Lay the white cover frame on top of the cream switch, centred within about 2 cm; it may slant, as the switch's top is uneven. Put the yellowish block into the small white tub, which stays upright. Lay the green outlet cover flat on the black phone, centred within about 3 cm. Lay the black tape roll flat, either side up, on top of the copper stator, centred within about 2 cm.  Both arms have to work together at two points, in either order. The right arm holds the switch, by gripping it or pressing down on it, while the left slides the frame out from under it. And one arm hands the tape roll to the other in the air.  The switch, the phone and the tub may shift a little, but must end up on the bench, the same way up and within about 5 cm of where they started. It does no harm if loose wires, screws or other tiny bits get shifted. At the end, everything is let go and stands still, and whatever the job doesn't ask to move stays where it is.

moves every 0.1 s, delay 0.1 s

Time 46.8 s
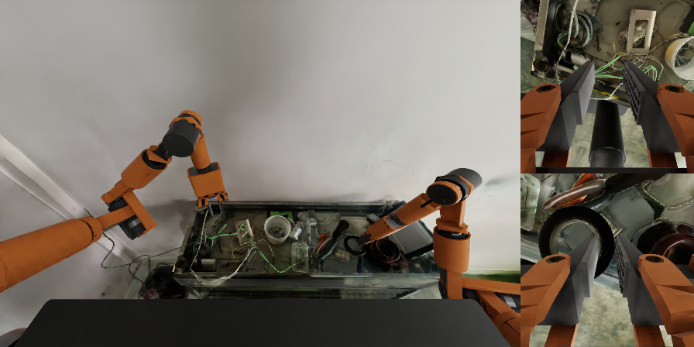C544 R594658318495599515595500532015e628637272 L462632334500600500594500534027e405598320 E500543

R536505492498505498500
R521503494499503499500
R510501498 Le505507497
R503500500 Le505506497
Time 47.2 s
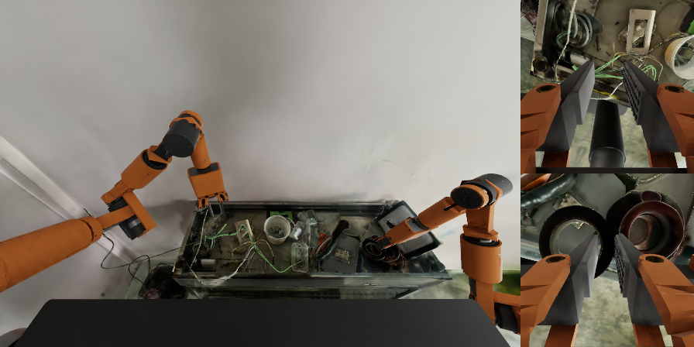C544 R607659315498599513597499525015e638636265 L462632334500600500594500534027e405598320 E500543

hold
hold
hold
R506502502501500501500
R513504505503500501500
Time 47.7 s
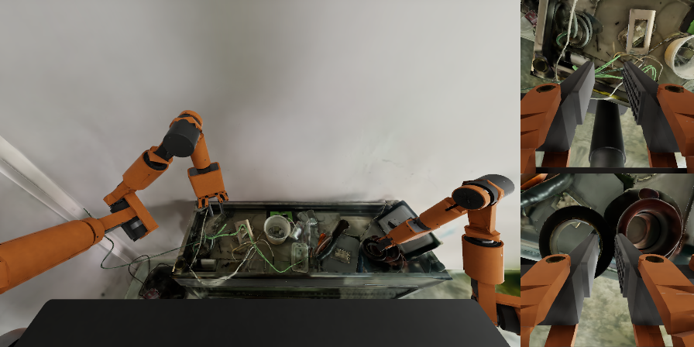C544 R608660315497599513597499525015e640635262 L462632334500600500594500534027e406599320 E500543

R529510510508500503500
R541514514511500504500
R540515511509501504500
R535513510508501504500
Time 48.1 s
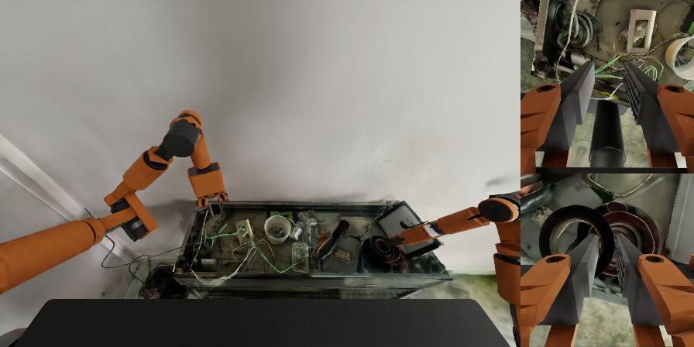C544 R620664320492596526597501526015e648634247 L462632334500600500594500534027e407599320 E500543

R521512505505501502500
R509513501
R503511501
R501510500e501499491
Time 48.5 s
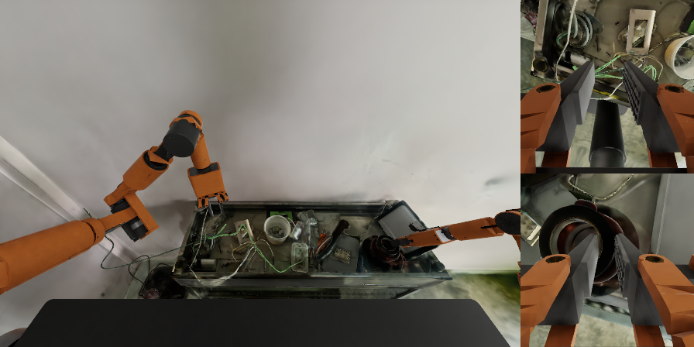C544 R628668323490594532597502525015e652633235 L462632334500600500594500534027e407599320 E500543

R500506499e502499493
hold
hold
hold
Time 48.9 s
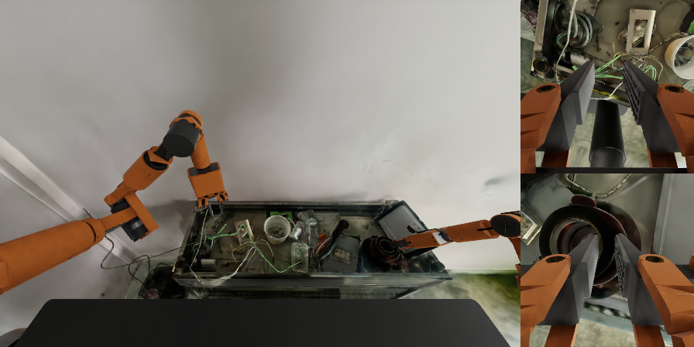C544 R628671322490594532597502526015e652633233 L462632334500600500594500534027e407599320 E500543

R500500500501500500514
R500500500501500500514
R500500500500500500510
hold
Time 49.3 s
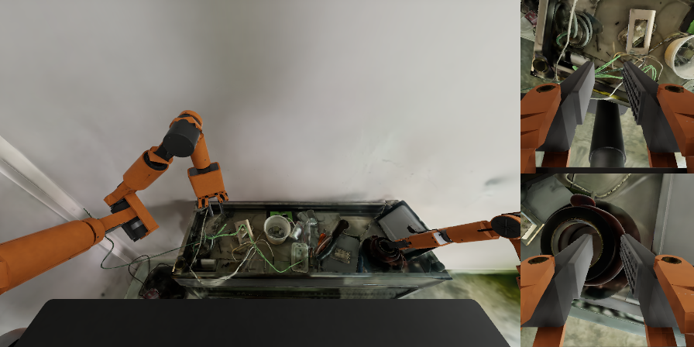C544 R628671322490594532597502525027e652633232 L462632334500600500594500534027e407599320 E500543

hold
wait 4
R500494500
R500486500
R502476500498500500500
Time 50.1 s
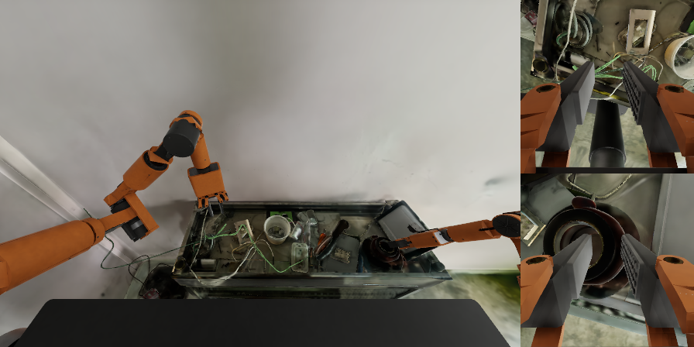C544 R628669322490594532597502525028e653633234 L462632334500600500594500534027e407599320 E500543

R503469500497500499500
R505461501495500497500
R506457501492500496500
R505467503494499497500
